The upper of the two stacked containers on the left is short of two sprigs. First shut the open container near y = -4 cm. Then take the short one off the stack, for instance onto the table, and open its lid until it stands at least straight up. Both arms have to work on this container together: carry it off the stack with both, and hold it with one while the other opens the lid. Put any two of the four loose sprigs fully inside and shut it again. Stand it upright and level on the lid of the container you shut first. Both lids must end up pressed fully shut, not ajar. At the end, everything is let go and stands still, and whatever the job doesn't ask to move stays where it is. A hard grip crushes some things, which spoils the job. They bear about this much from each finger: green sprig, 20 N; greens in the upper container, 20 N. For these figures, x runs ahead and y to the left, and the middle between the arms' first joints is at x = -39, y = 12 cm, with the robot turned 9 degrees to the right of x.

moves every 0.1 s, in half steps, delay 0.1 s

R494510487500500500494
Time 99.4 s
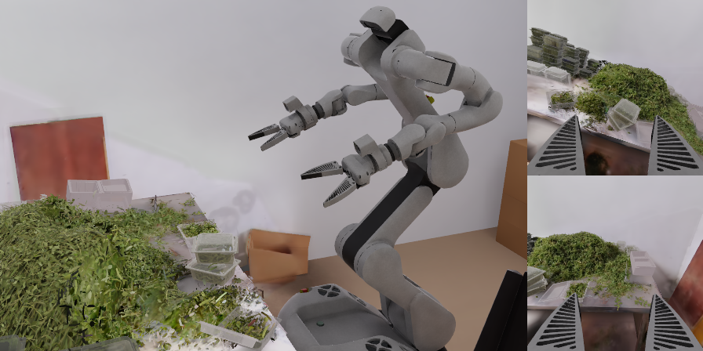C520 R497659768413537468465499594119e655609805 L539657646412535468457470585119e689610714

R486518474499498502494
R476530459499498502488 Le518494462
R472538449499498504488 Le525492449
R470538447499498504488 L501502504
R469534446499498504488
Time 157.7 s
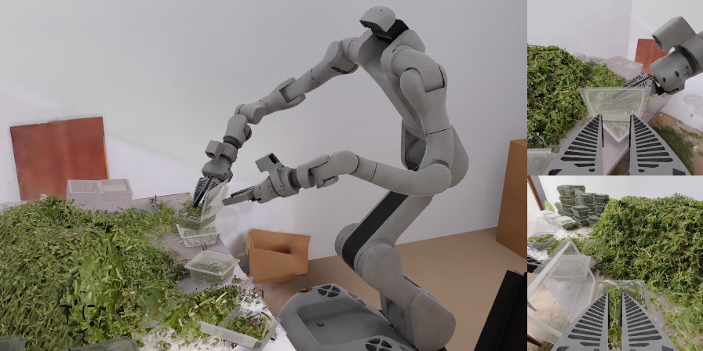C520 R452692698463557427411500545019e538634824 L478680687420544541545500589044e630649652

R495502496
R498498495499500502512
R499496496499500502512
R497494497498500499508
R496496499
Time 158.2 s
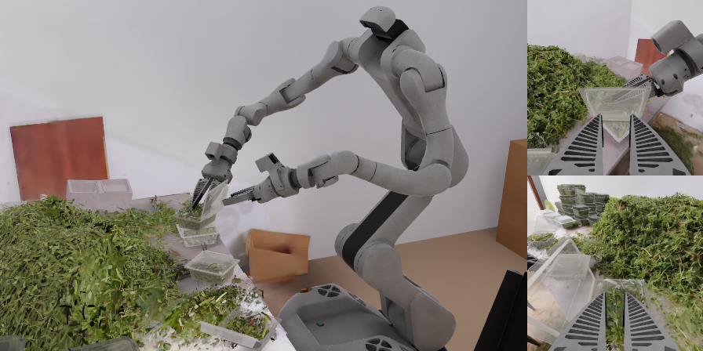C520 R452693698463557427411500545029e538634824 L478680687420544541545500589044e630649652

R497496497
R498492495
R497494497
hold
hold
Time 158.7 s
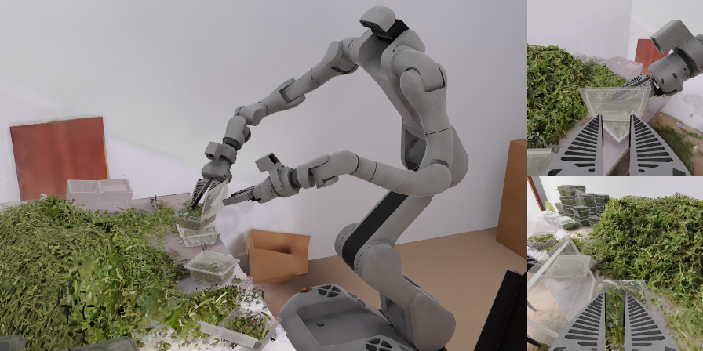C520 R452692697463557426411500545030e538634824 L478680687420544541545500589044e630649652

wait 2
R501490503
R502480505
R497470520504498501512
R493466536506498500512
R486476557507496498507
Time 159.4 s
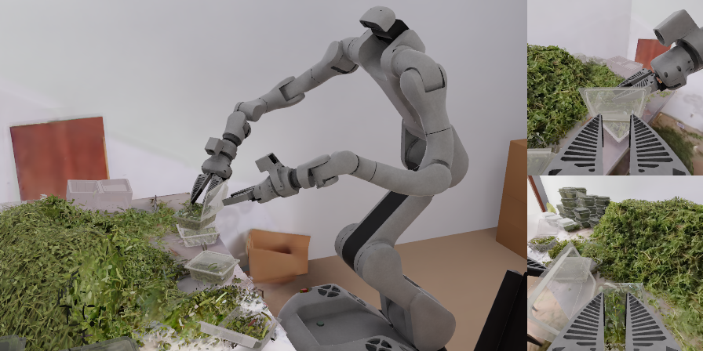C520 R452688699463557427411500545037e537632826 L478680687420544541545500589044e630649652

R481494570509494499500
R478502566509494499500
R473502567509494499500
R474504571509494499500
R474508578511494500500
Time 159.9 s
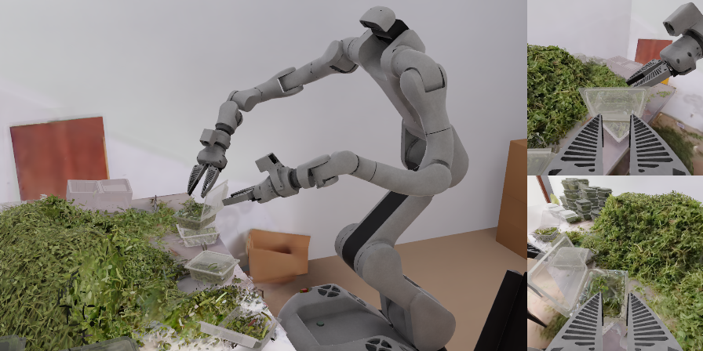C520 R449686714469562428408500540041e536624832 L478680687420544541545500589044e630649652

R484506550506496500500
R487506548506496500500e504494508
R488512562507494498500e505492510
R491526578510494495500
R493518553508496496500
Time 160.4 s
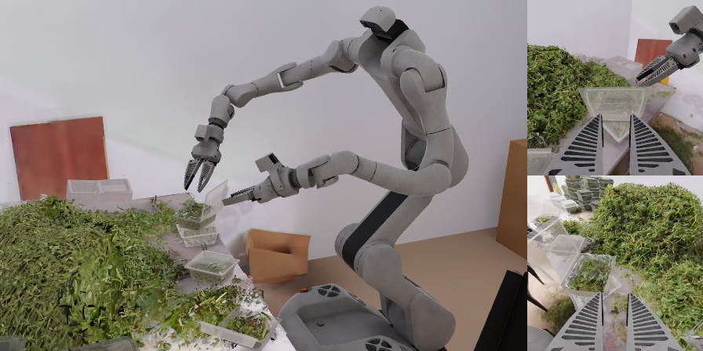C520 R445688728473567431406498535041e536620835 L478680687420544541545500589044e630649652

R489510549507496498500
R488510562507494498500
R483512575509494499500
R489508549506498500500
R489508549506498500500e503504499
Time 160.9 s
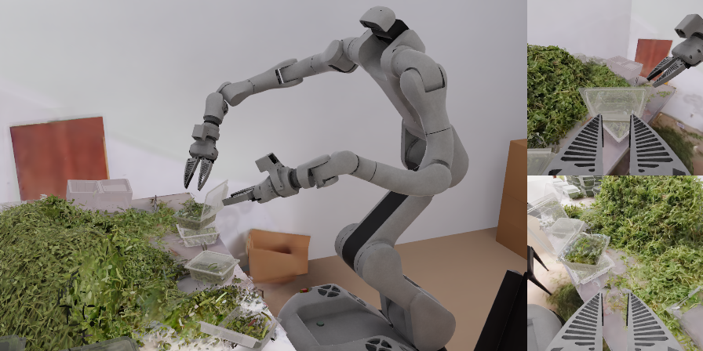C520 R443692743478572434405498531041e535617838 L478680687420544541545500589044e630649652

R490512562507494498500e499504496
R497526573508492495500
R496516545508496496500
R488506545506496500500
R490512562507494498500
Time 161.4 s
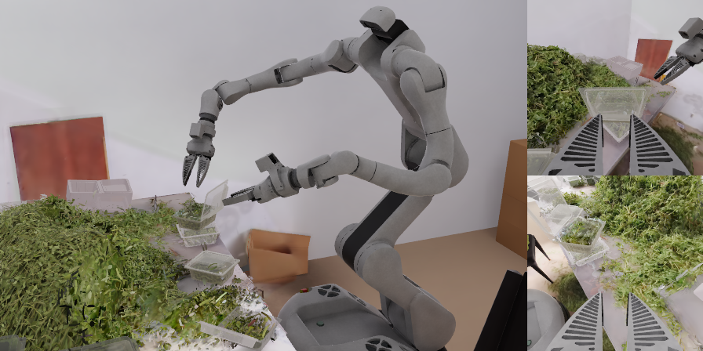C520 R440694756481576437404498526041e535617837 L478680687420544541545500589044e630649652

R485514576510494497500
R487504546507496498500
R487504542504496499500
R489510560507494498500e489508483
R486512574509494499500
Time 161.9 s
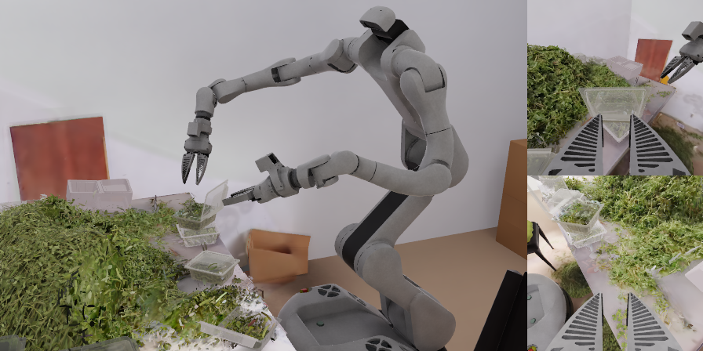C520 R437698772486581442402498521041e532617835 L478680687420544541545500589044e630649652

R492510540
R493520538505496498500
R492528546508492496500
R488520538507494498500
R490522511504496499500
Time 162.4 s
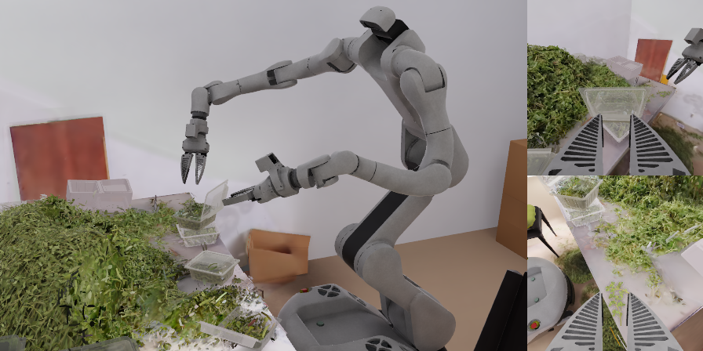C520 R436703784490584446401499517041e529618830 L478680687420544541545500589044e630649652

R496530501
R499530496503496499500
R499526497e485498482
R499520497503498499500e486494486
R487500500
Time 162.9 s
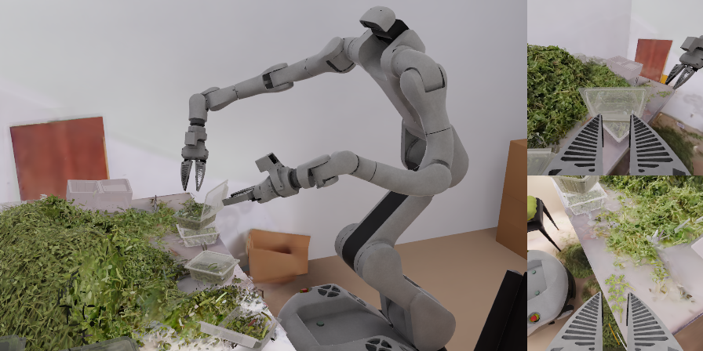C520 R436711784493586449401500514041e525620825 L478680687420544541545500589044e630649652

R492502497
R499510497
R499512497502498501500
R500514500
R499512497
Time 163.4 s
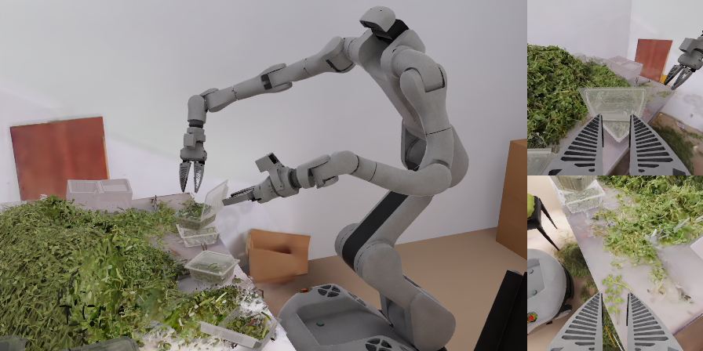C520 R434712784493586449401499513041e524620823 L478680687420544541545500589044e630649652

R501510498
R500506500e493492495
R499504502e492492497
R492494504
R495496502
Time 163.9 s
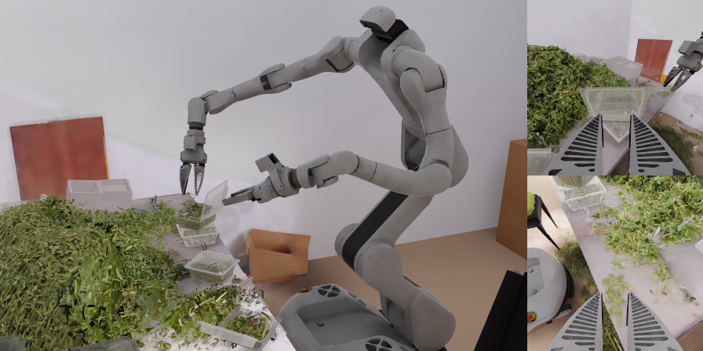C520 R435714783493586449401499513041e523620821 L478680687420544541545500589044e630649652

hold
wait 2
R502514501
R502528501
R503530499e487508465
R501524496e486506467
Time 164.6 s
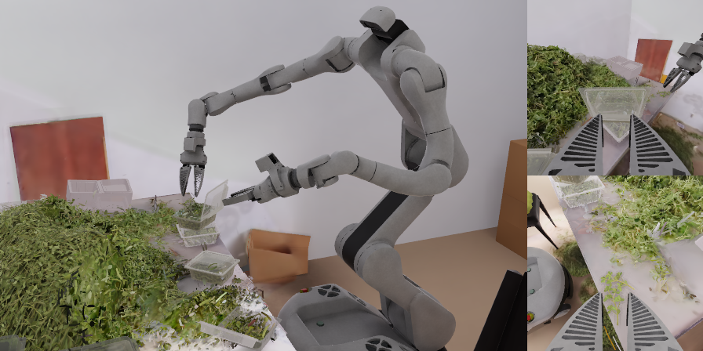C520 R435717784492586450401499514041e523621820 L478680687420544541545500589044e630649652

R500514494
R502510494
R503506497501498498495
R503506497501498498495e490496486
R501502496501498498495
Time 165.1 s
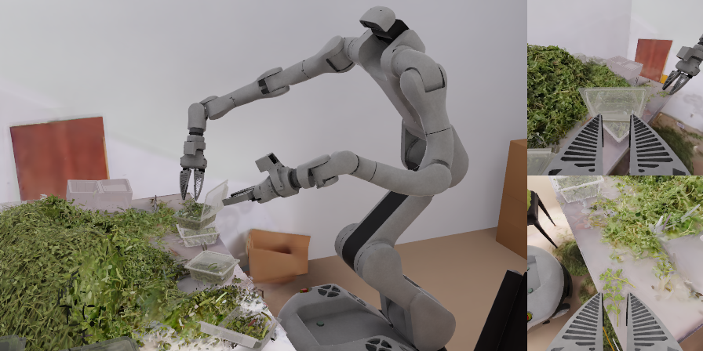C520 R435720784493586450401500513037e521622815 L478680687420544541545500589044e630649652

R495494496500500500495
R499498496500500500495e501500504
R503502499500500500495
R505506504501500498495
R503504503500500500495
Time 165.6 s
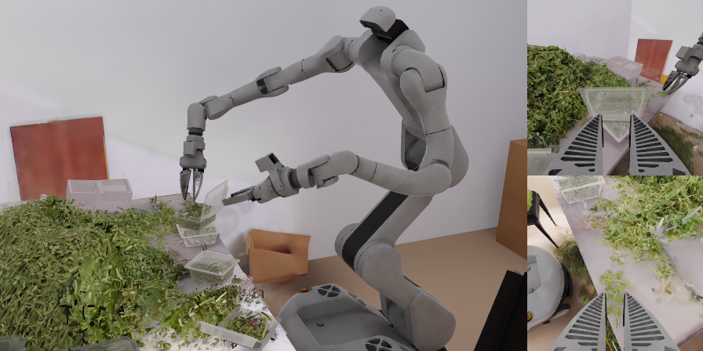C520 R434720784493586450401500513027e521621814 L478680687420544541545500589044e630649652

R499498496500500500495e501498504
R500500500500500500495
R500502500500500500495
hold
hold
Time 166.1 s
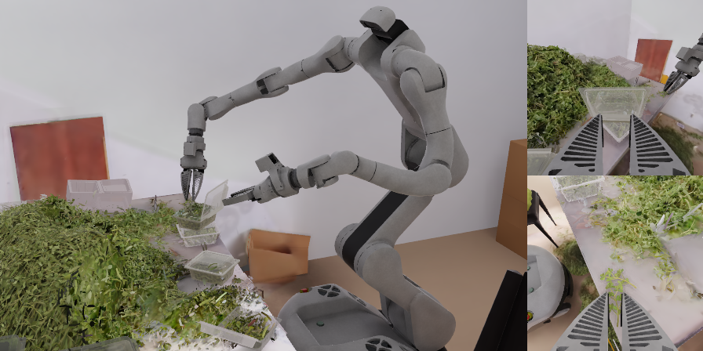C520 R435720784493586450401500513020e521622814 L478680687420544541545500589044e630649652

hold
R500490500
R500482500
R500472506
R500462506
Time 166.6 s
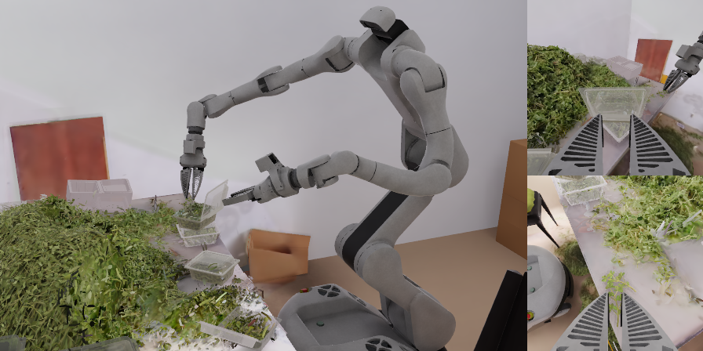C520 R435717783494586450401500512020e522620818 L478680687420544541545500589044e630649652

R499476508
R499494508
R501502504
R501504503
R501504503
hold
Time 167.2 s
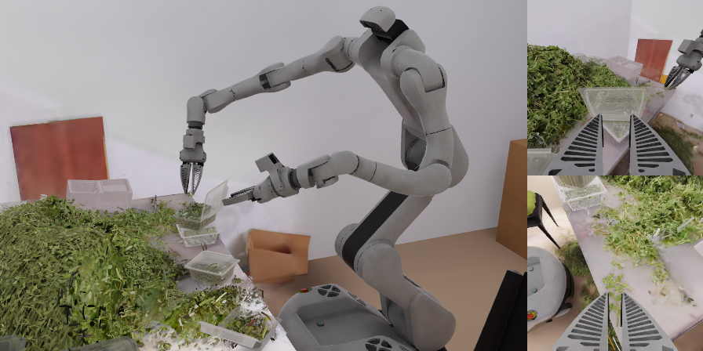C520 R435713783494586450401500512020e523618822 L478680687420544541545500589044e630649652

hold
hold
R500488487498504499500
R503476475498506499500
R506456453500510500500
R509440433499514502500
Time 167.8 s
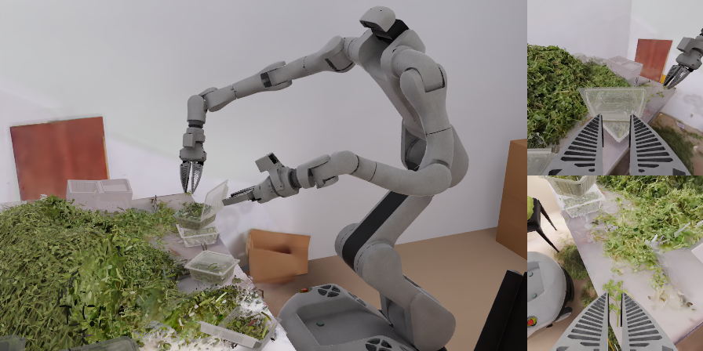C520 R434710779492586449401500516020e524617825 L478680687420544541545500589044e630649652

R515432423497514501500
R518434421498514499500
R514450426500512500500
R510464431500510500500
R508468433497510501500
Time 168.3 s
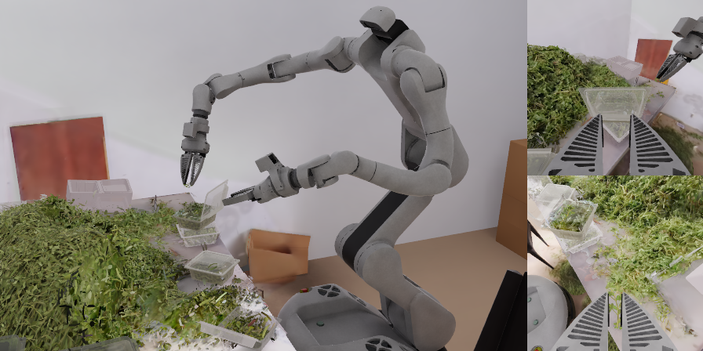C520 R437694758484585449404500529020e527612833 L478680687420544541545500589044e630649652

R503474450497506501500
R507482451500506500500
R506480436499508502500
R507472422497508501500
R505480444e491520473
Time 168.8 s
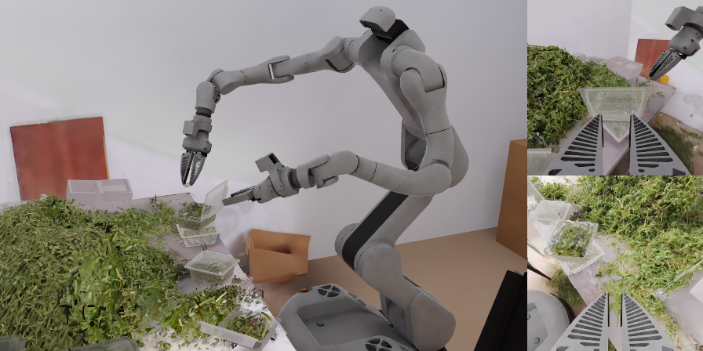C520 R438689745480584449407499536020e525614830 L478680687420544541545500589044e630649652

R503482444497504501500e491524467
R514494433498508499500
R518494421498508499500
R512494443
R512496443498504499500
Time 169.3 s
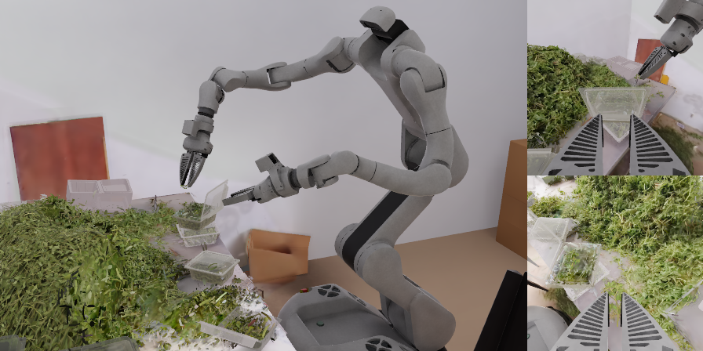C520 R439685731476583450409499542020e523619821 L478680687420544541545500589044e630649652

R508494433497508501500
R513496417496506501500
R515502442
R516504444499504497500
R514506439500508500500e493512455
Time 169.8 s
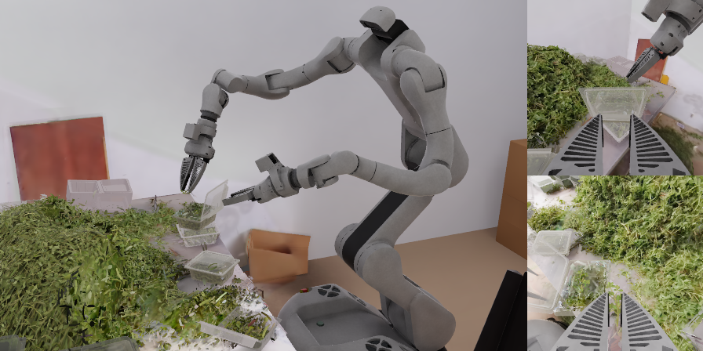C520 R440684716472582450412499548020e521624810 L478680687420544541545500589044e630649652

R521508435e495510462
R511506453497502501500
R511508459497504501500
R514514467
R516514474e496498492
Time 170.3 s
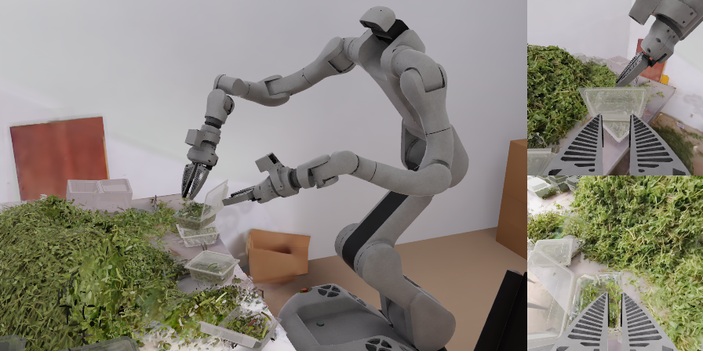C520 R444687705470581450414499551020e521627803 L478680687420544541545500589044e630649652

R508514484e492490504
R490504492
R492504493
R497506490
R499508491
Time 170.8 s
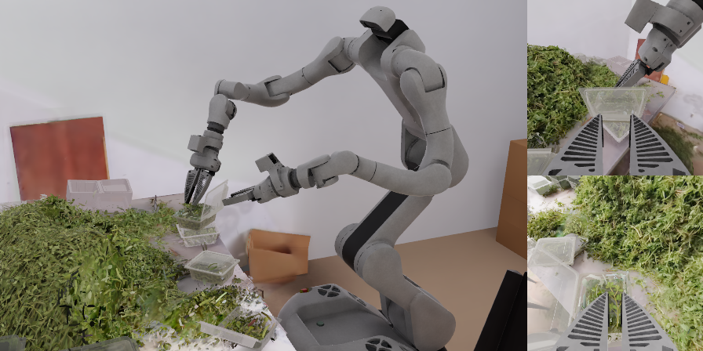C520 R446691702471582450414500551020e521627802 L478680687420544541545500589044e630649652

R498504493e492486510
R498508495e491484514
R482496502
R487498500
R494498498499502502512
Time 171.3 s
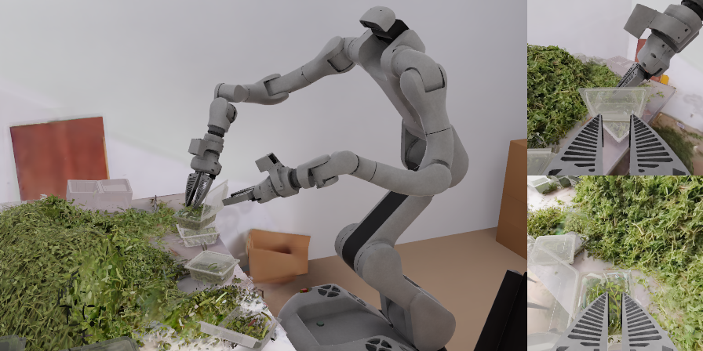C520 R446693701471582450414500551020e520626803 L478680687420544541545500589044e630649652

R495498496500502500512
R500498494498500499507e495492502
Re495492507
R490490498
R492492497
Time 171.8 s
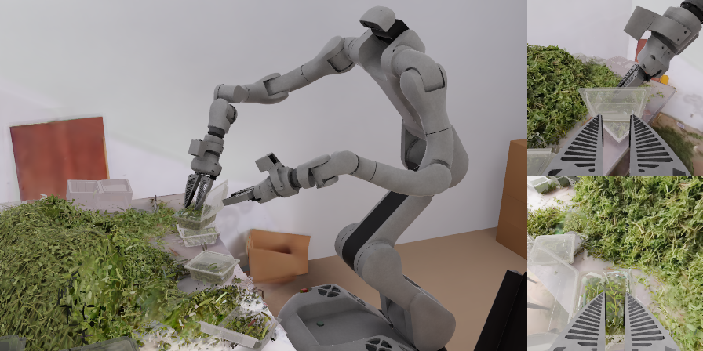C520 R446694701471582450414501551030e520626804 L478680687420544541545500589044e630649652

R494494498
R499496497
hold
hold
hold
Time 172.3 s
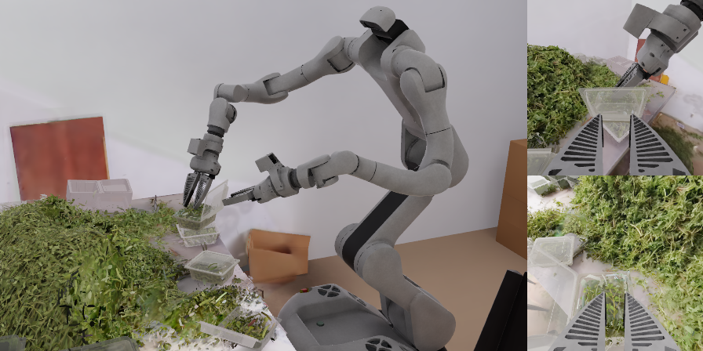C520 R446693701470581450414500551030e520625804 L478680687420544541545500589044e630649652

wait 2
R501490503
R501478503
R504464518499500502500
R508456531497502503500
R516478555494504506500 L492496505
R525504573491504507500e548494609 L482492508
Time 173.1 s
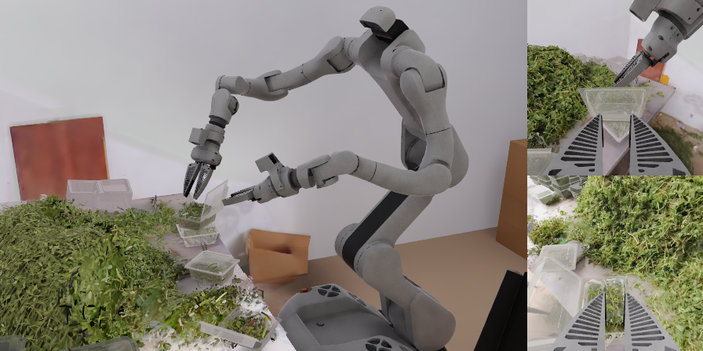C520 R446683705467578447415499552030e522623812 L477680688420543541545500589044e629649652

R525516571492504505500e550490603 L480492508
R519514577491508507540 L471490511
R526512575486508508540 L460488517
R531522573489506507540 L456486516
R536522571484506509540 L448490519
